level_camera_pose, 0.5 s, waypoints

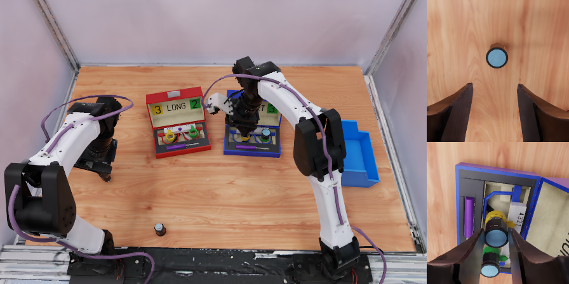R 77 861 587, -36 93 -2, -5 0 100, 29. L -331 839 445, -43 90 1, 2 0 100, 50. Camera 942, -2 85 53, 100 2 0
R519715397464593498495500600029 L417710361457590501502500600050

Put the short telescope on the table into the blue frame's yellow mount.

R519715400468593518542497591019
